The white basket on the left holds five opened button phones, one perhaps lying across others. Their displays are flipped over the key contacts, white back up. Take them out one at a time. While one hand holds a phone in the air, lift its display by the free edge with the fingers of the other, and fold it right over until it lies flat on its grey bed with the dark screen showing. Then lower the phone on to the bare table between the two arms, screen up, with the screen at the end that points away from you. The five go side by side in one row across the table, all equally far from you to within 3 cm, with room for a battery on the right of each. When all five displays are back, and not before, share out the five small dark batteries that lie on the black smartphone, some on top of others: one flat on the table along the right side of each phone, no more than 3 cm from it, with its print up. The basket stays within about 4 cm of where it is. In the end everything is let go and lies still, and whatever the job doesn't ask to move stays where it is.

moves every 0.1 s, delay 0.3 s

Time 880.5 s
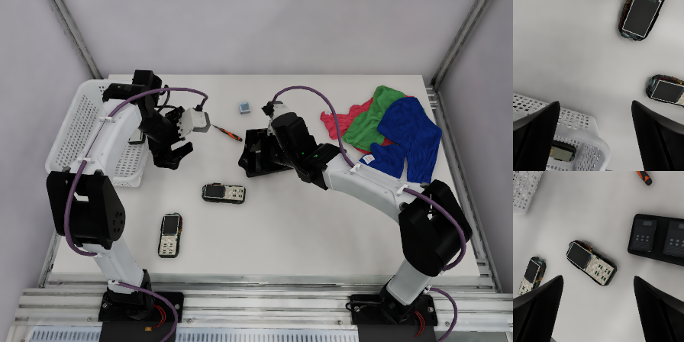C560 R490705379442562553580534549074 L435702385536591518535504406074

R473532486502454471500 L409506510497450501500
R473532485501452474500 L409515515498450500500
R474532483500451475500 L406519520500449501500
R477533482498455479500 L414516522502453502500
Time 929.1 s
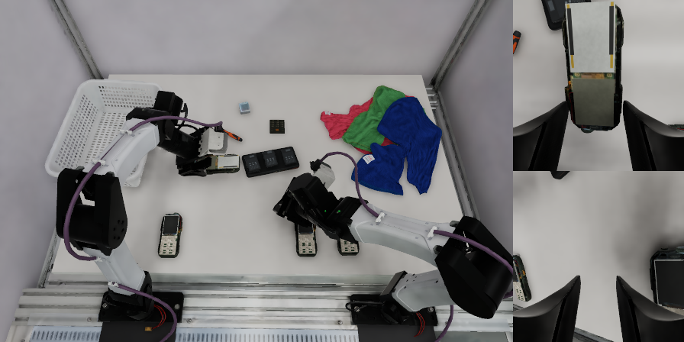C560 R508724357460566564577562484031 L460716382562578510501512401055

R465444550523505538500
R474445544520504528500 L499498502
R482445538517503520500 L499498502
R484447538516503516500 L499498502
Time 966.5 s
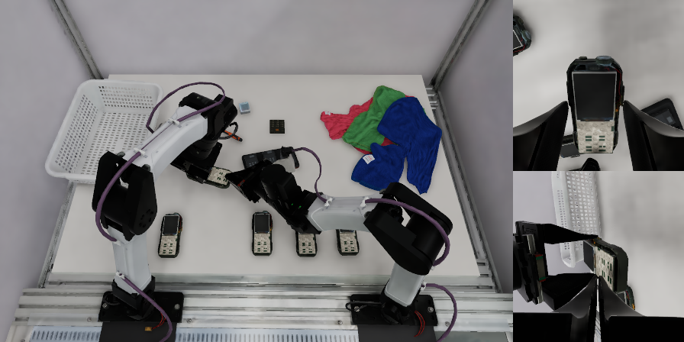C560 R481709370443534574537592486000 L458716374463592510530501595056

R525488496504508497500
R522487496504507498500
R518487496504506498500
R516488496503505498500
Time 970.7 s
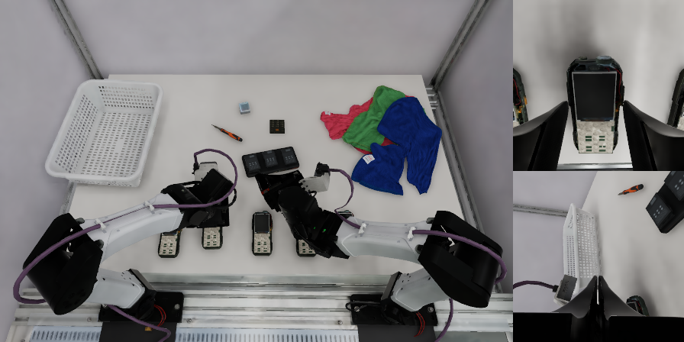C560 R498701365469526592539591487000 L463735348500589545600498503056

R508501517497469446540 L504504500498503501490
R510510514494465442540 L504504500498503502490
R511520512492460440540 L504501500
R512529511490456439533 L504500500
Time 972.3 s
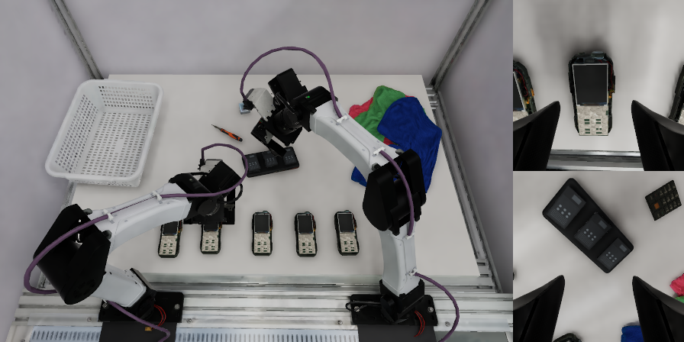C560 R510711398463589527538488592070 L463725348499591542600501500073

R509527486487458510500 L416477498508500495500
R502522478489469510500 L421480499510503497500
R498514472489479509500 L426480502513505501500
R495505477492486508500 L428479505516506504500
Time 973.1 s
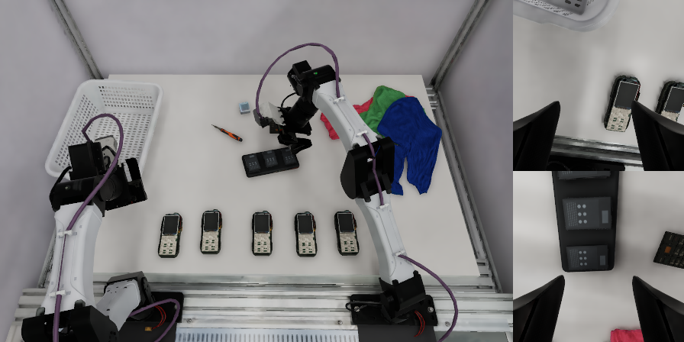C560 R517725405454588491476497597070 L409707351495582557596489524073

R497496485493497505500 L477474521516509512500
R498496487494498504500 L489482518512508508500
R499497490495498503500 L494486513509505505500
R500497494497499502500 L495488511507503504500
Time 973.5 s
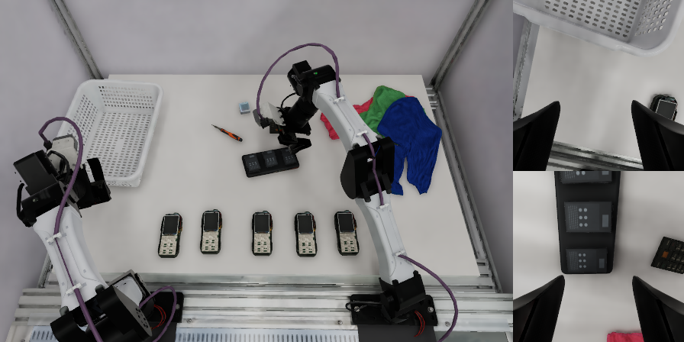C560 R516724404452587489474498596070 L393701353487572568597497522073

R501498498 L496489510507503503500
L496489509507502502500
R500500503 L496490508506502502500
R499500503 L497493506504501501500
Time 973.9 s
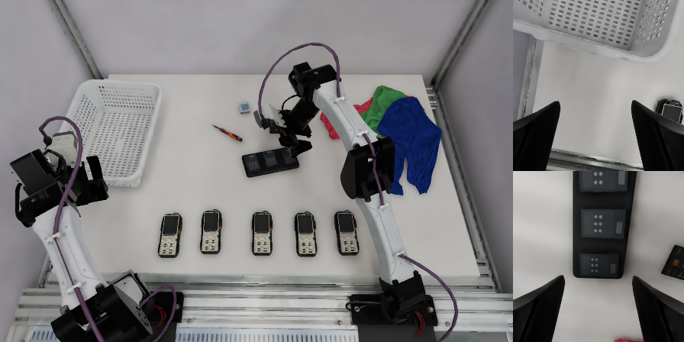C560 R516723401450585484472502596070 L393700354487570571598499519073

R499501502 L499495504
R500503501 L499497502
R500504500
R500504500
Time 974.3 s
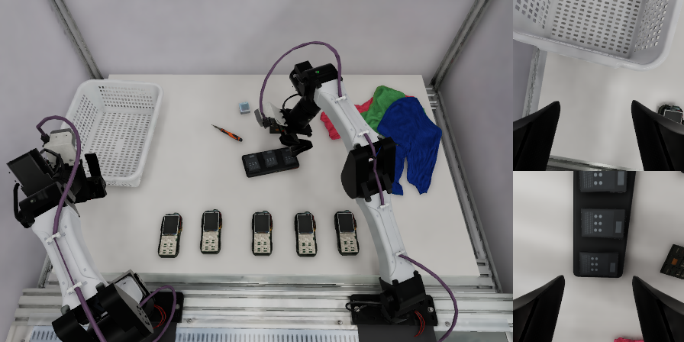C560 R516722401449585485472501596070 L392698356488566574599499517073

R500504500 L500502499
R500504500 L500502499
R500504500 L500502498
R501504500 L500501498
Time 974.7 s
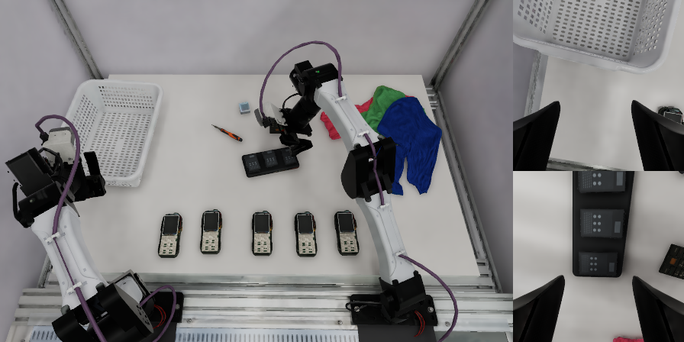C560 R516722401449585485472501596070 L391697357488565575599499517073

R500502500 L500501498
L501501499
hold
R500498501
R500498501
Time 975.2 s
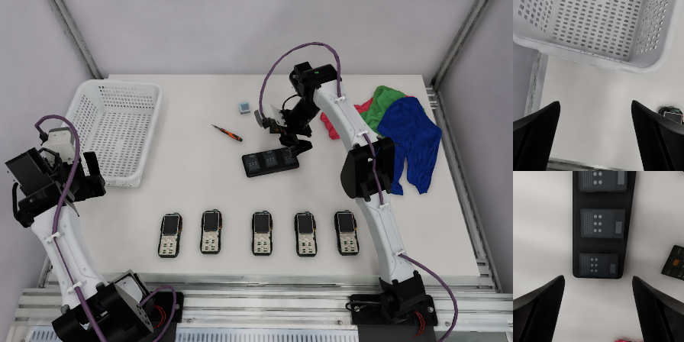C560 R516724401449585484472502596070 L391697357487565575599499517073

R500498501
R500498501
R500498501
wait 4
R501506499
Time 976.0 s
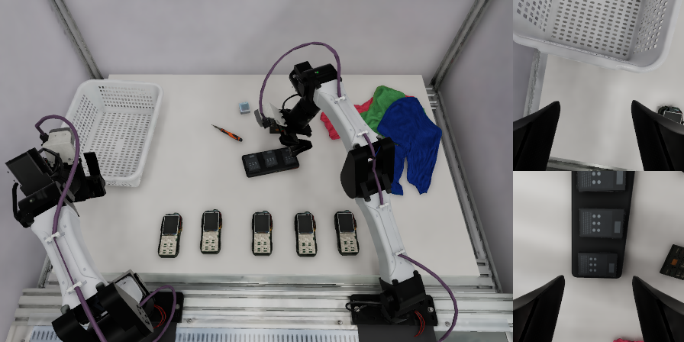C560 R516723402450585484472501596070 L391697356488566574598499517073

R500513498500501500500
R501519496
R500514499
R498496505506502503500
R497489507508502503500
R497493505506502503500
R498492503504501502500
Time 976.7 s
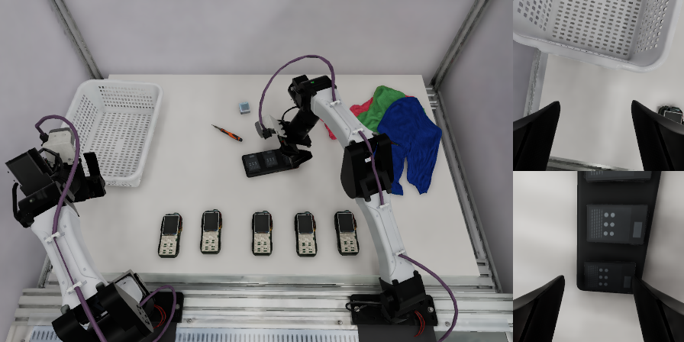C560 R517734399452585480472507596070 L391697356487566574598499517073

R498492504504501502500
R498492503504501502500
R498493502503501502500
R499496500
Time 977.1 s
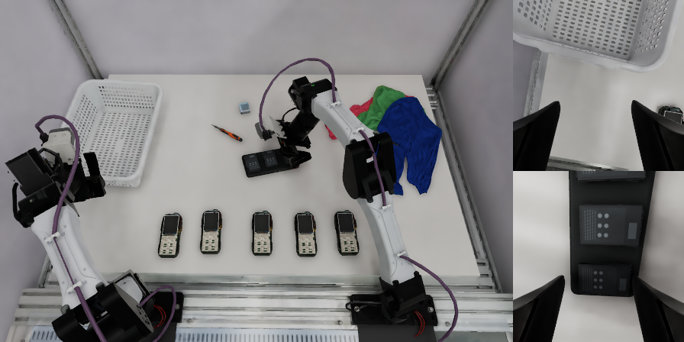C560 R517736400451585482473505596070 L391697356487566574598499518073

R499499500
hold
R499500500
R499501500
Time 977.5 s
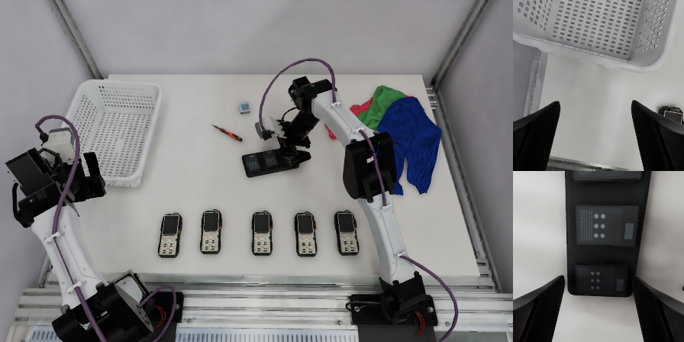C560 R517736400450585483473503596070 L391697356487566574598499518073

hold
hold
hold
hold
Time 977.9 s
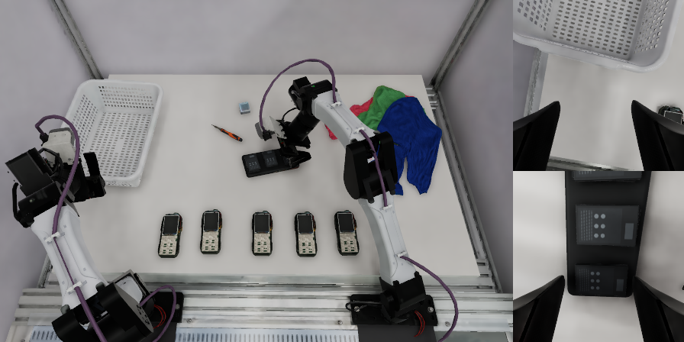C560 R517736400450585483473503596069 L391697356487566574598499518073

R499500500501501501474
R499500499501501501474
R500500498500501501481
R500500496499501500492
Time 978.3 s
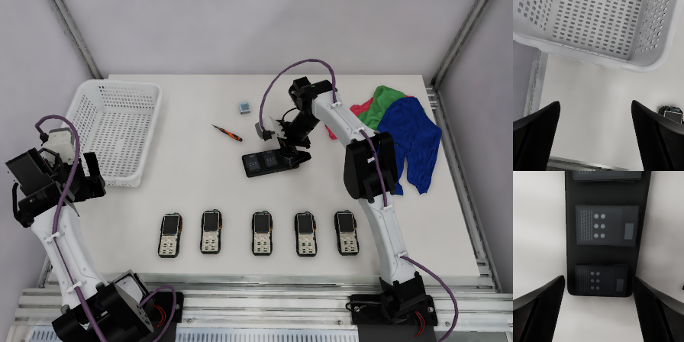C560 R516736401450585484473502596063 L391697356487566574598499518073

R501500495499500500492
R501500495498500500492
R501500496
R500500497
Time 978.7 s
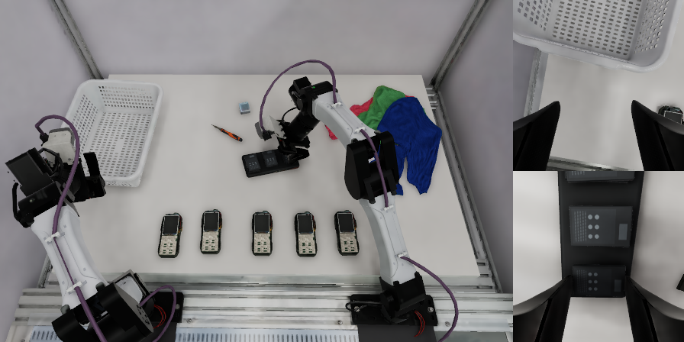C560 R516736401449585486473500596053 L391697356487566574598499518073

R500500497
R500500497
R500492498
R499483500
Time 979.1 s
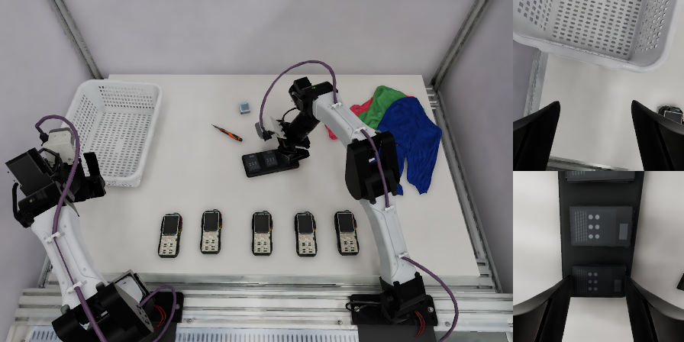C560 R516736401449585486474500596053 L391697356487566574598499518074

R503474495
R506466494502501501490
R520471477502503501490
R534470462503505501490
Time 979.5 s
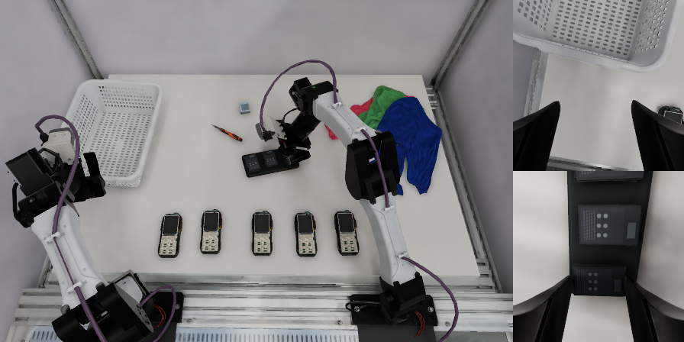C560 R517734399450585484474503596053 L391697356487566574598499518074

R547469451506507502490
R551468457511508503490
R552477460513509504490
R552486460512508503490
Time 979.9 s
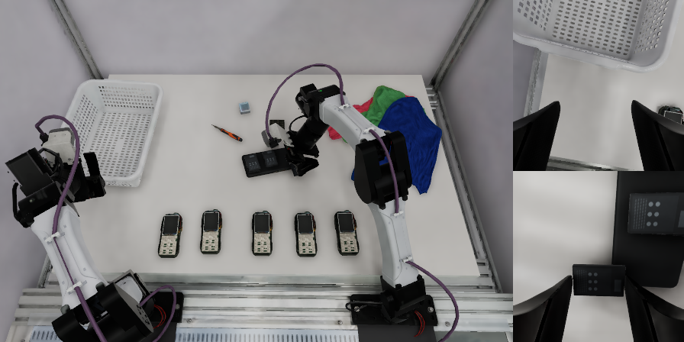C560 R526730383453585477477513596053 L391697356487566574598499518074

R552495457510507503490
R552498455510506502490
R552500455510505502490
R551502454509504502490
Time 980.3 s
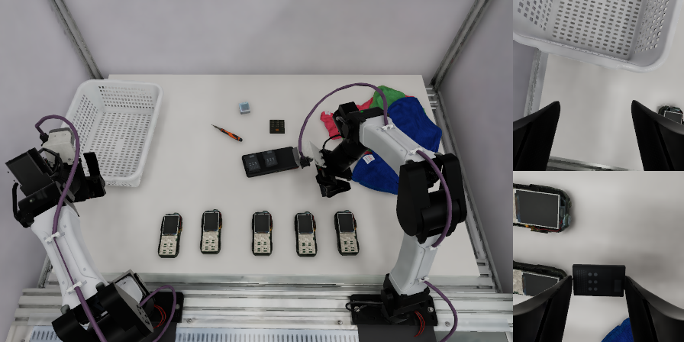C560 R545725364450585485488510599053 L391697356487566574598499518074

R544505461509502502490
R538508464506501502490
R522512478505497501490
R510514489504495501490
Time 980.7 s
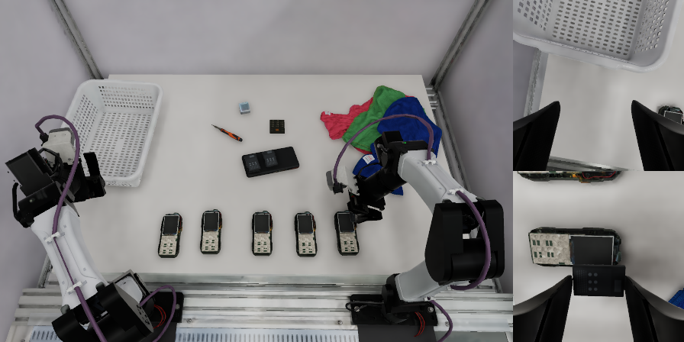C560 R562726348448585496500505600053 L391697356487566574598499518074

R502510499504494501490
R500506505505495501490
R500502509505496501490
R500502508505497501490
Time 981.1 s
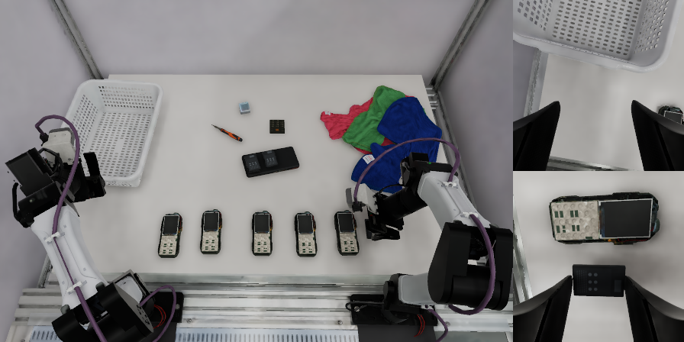C560 R568730340447585496501505600053 L391697356487566574598499518074

R499502507504497501490
R499502507504498501490
R499501506503498501490
R499501504
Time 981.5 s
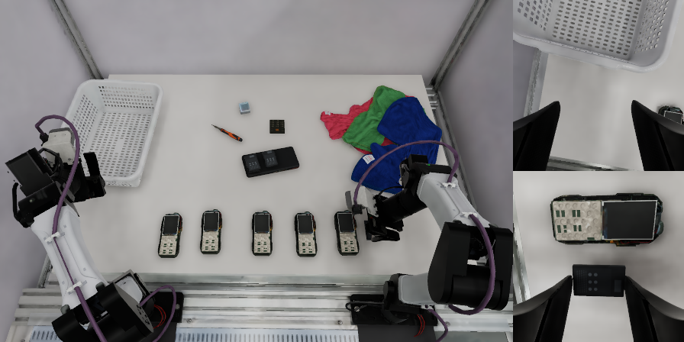C560 R568730340447585497499503600053 L391697356487566574598499518074

hold
hold
hold
hold
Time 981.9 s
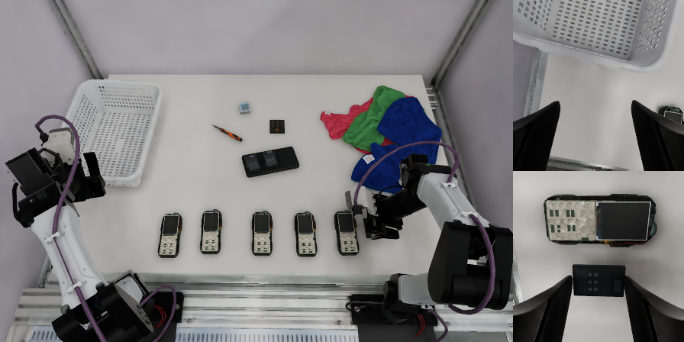C560 R568730342447585499497500600053 L391697356487566574598499518074

hold
R500503500
R500506501499500501490
R500513502502500501490
R499518502505500501490
R500518502505500500490 L512500504499505501500
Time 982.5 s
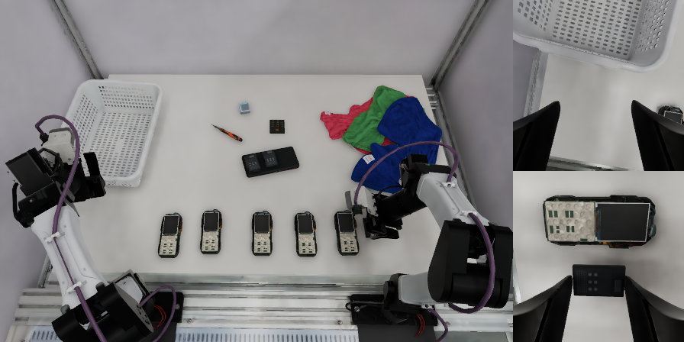C560 R568731342446584498497500600053 L391697356487566574598499518074

R501515505504500500490 L524500509498509501500
R502509509502500500490 L549499519495519501500
R502509507499500500490 L568499525493526501500
R501507504 L581501529491531502500
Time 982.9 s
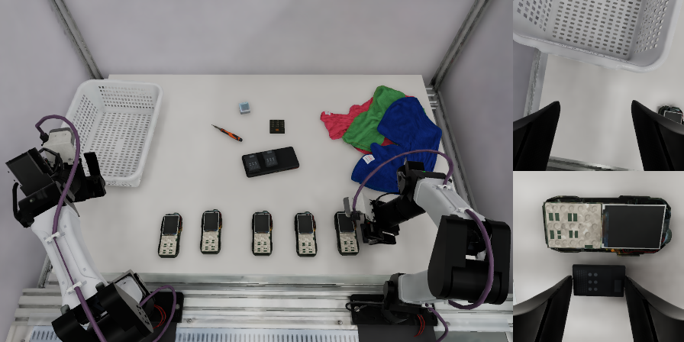C560 R567737341446584498496500600053 L393697357489566574599500514074

R501503504 L584506529489532503500
R501499504501500500518 L582514527488531504500
R502497504501500500518 L578518527488531505500
R502497504501500500515 L576525526489530505500
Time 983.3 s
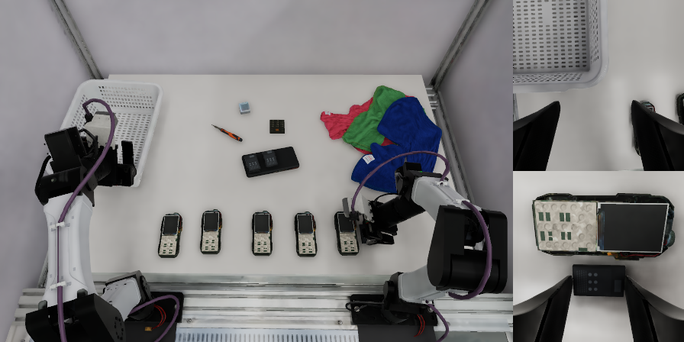C560 R567739341445584496496502600053 L418695368514569571598502480074

R502497504 L575529527491531506500
R502489504 L575532527493532507500
R502481504 L576531529495534507500
R503461505501502499500 L578529531497535506500
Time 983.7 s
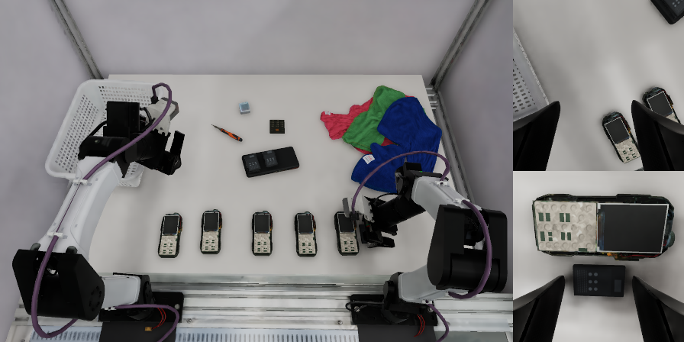C560 R567739341445583496496502600069 L443700378533577555586500449074

R504442506501504499500 L579528530497536505500
R515433510502518498500 L578529526497537504500
R525434511501531498500 L575530522496537505500
R535442510499545500500 L561531512495532505500
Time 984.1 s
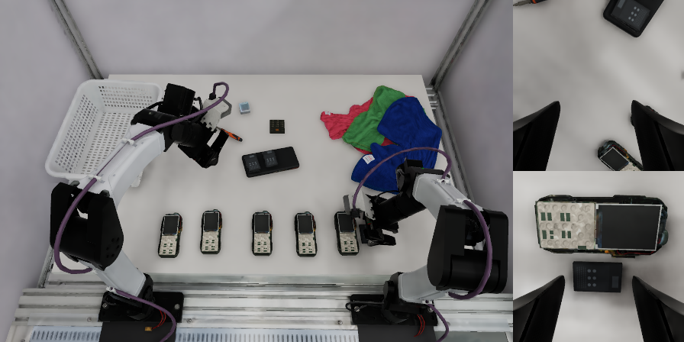C560 R567733344445583498496500600069 L467709390543582538565501424074

R539447513499552502500 L548532505494528505500
R540451517500556505500 L526531493493519504500
R541453521503557506500 L510528489494512503500
R541457524505557509500 L501522486495508502500
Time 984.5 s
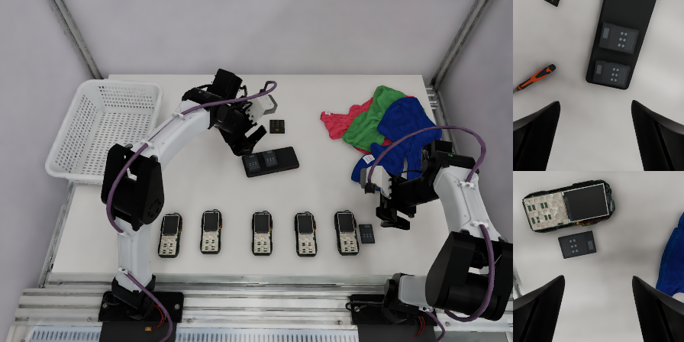C560 R577716349449584520529495596069 L489717401549584524540503408074

R542459528509557510500 L500517487496506501500
R543461530512555510500 L500517487495505501500
R543462532514552510500 L500516487495504501500
R532468527513538506500 L500514488495504501500
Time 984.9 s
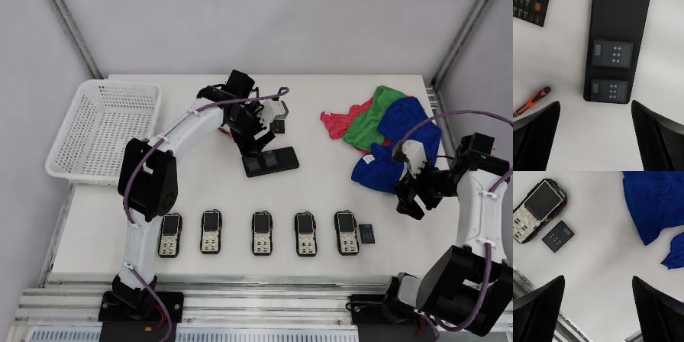C560 R588706354461581544574499567069 L492720401550585520533502406074

R521474521510524503500 L500514488496504501500
R513480514508513500500 L500515488495504501500
R510483510506508498500 L500514489496503501500
R510484509506506496500 L501509492497502501500
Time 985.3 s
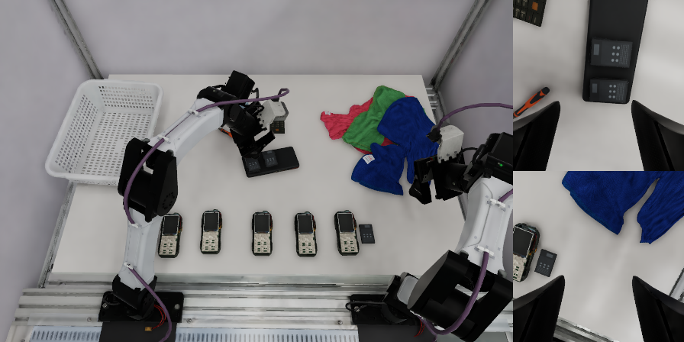C560 R596701360474575561594504534069 L492721401550585519532502405074

R510484508506505496500 L501506494
R510485507506504495500 L501503497
R508488505504503495500 L501502498
R506493503502502497500 L500503498
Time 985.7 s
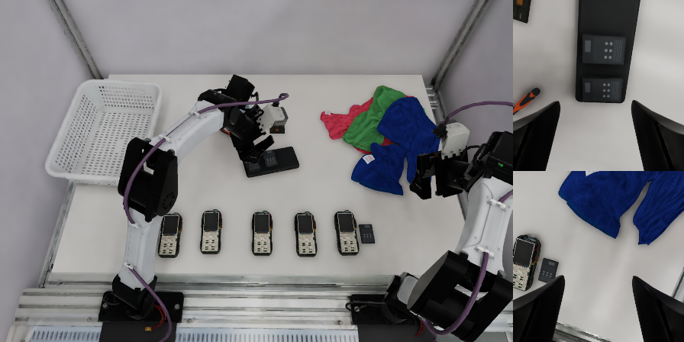C560 R596700361476573564595505530069 L491723399550585515530499405074

R503498501 L499502499
R501502500
R500503499
R500503499
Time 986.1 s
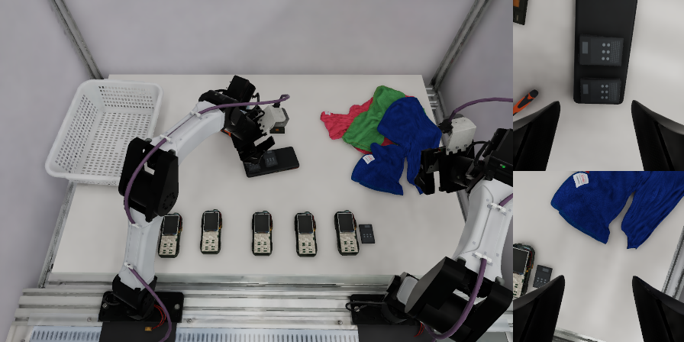C560 R598696363481571568596500527069 L492724398550585515530499405074

R499503499
R499503499
R499503499
R499503499
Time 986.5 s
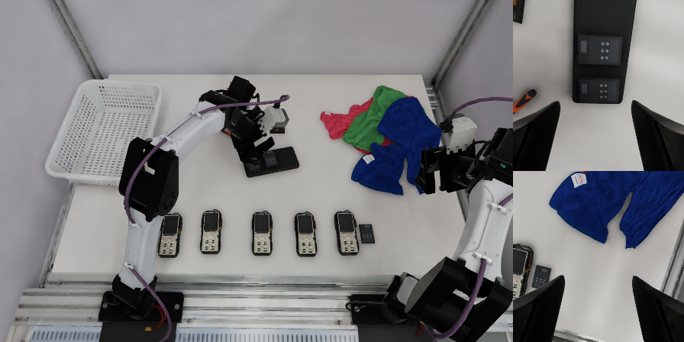C560 R599696363481571568596500527069 L492724398549586514530499405074

R499502499
R499502499
R499502499
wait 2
L501505500
L501511498
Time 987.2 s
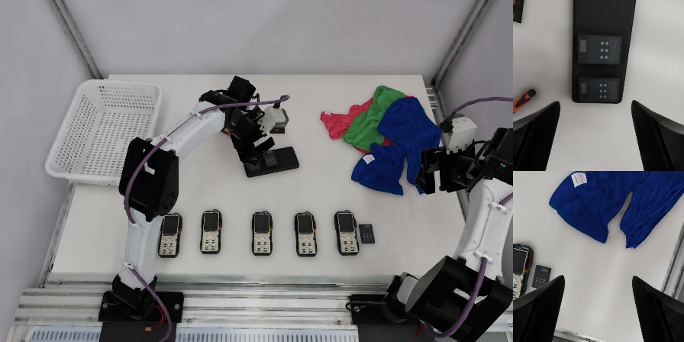C560 R599696363481572567596501527069 L492724398549586514530498405074

L501517498
L502521497500501500500
L503517500
L503513503
L503512503
L502511502
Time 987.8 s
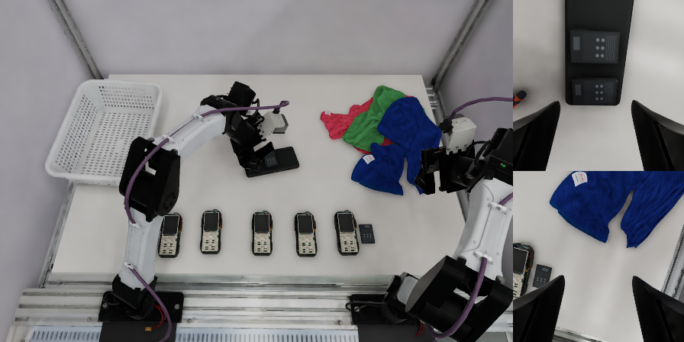C560 R598697362481572567596501527069 L491729396549587512529497404074

L502511502
L502512501
L502510501
L502508501
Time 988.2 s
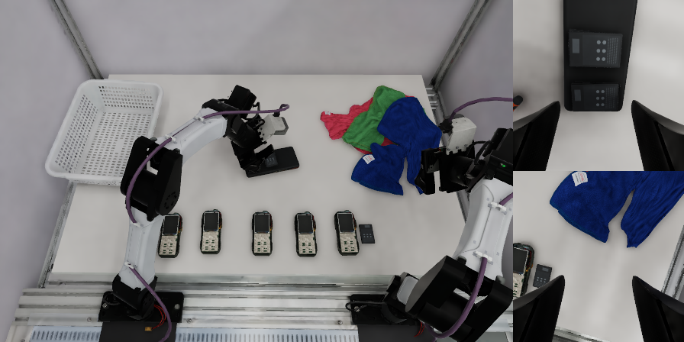C560 R598697362481572567596501527069 L491732397549586513529497404074

L502507501
L502505501
L502505501
L501504500
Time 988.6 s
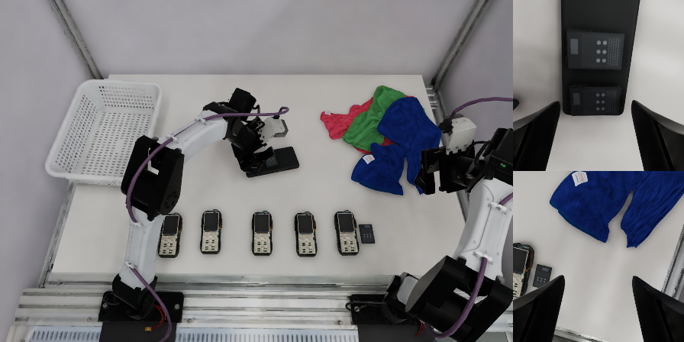C560 R598697362481572567596501527069 L492734397549586513529498404074

L501504500
L501503500
L501503500
L501502500
hold
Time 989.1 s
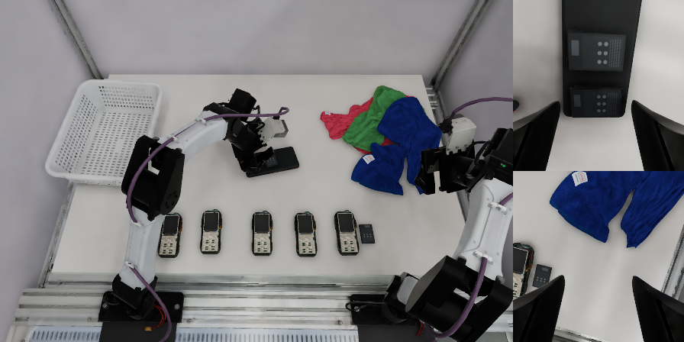C560 R598697362481572567596501527069 L492734397549586513529498404074

hold
hold
hold
hold
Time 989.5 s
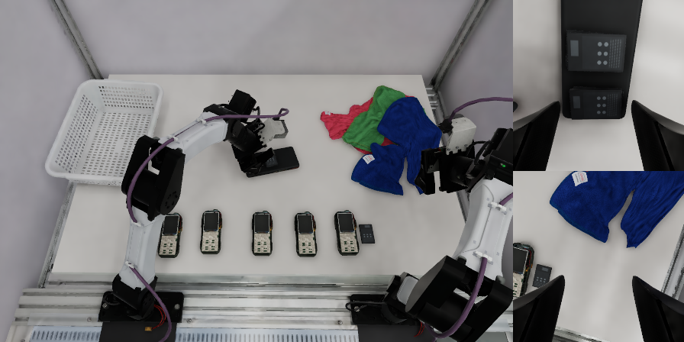C560 R598697362481572567596501527069 L492735397549586514529498404074

hold
L500500499500500500471
L500500499500500500471
L500499500500500500478
L500499500500500500492
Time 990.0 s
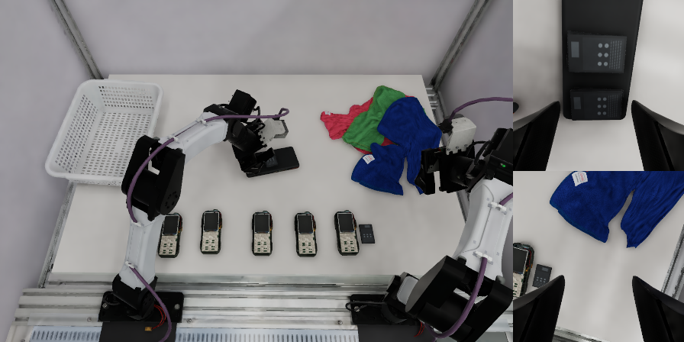C560 R598697362481572567596501527069 L492735397549586514529498404067

L500499500500500500492
L500499500501500500492
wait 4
L500491500
L500483500
L498473493500501500490
L497463487
L490460461501506500490
L485459439502509499490
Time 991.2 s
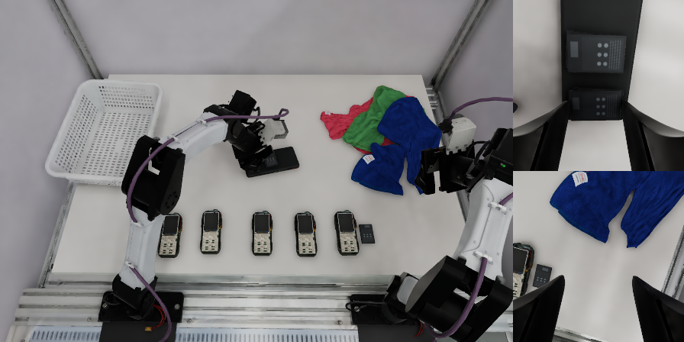C560 R598697362480572567596501527069 L492735397549586513529498404053

L480465421503512498490
L482470418504513497490
L484482422505514496490
L484493423504513496490
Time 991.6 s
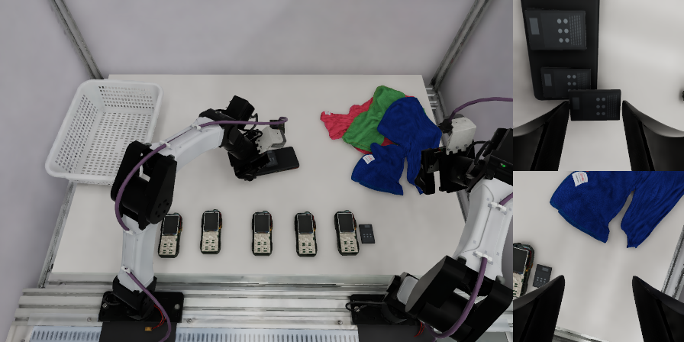C560 R598697362480572567596501527069 L487730380547588507523495403053

L486501431503512496490
L489504441503511496490
L497506467504507495490
L501508487504504495490
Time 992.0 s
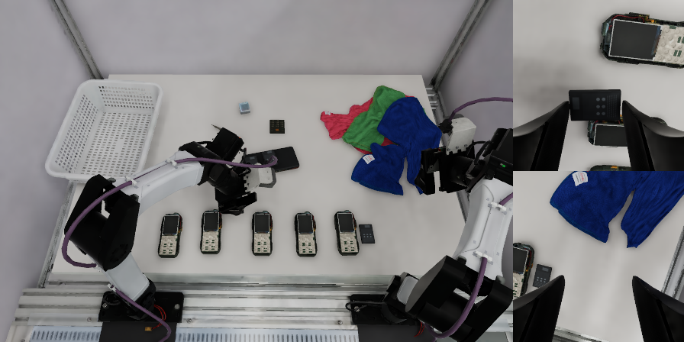C560 R598697362480572567596501527069 L480728352548588500509495401053

L505504501503501496490
L506499506503500496490
L506495506502500497490
L504496504
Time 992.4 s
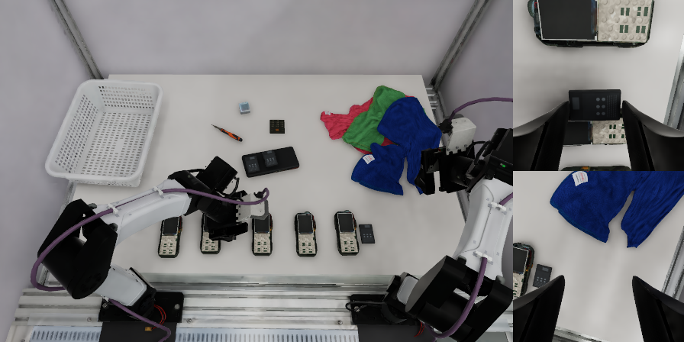C560 R598697362480572567596501527069 L478732342549587498503497400053

L503496503
L503496503
L503496502
L503496502
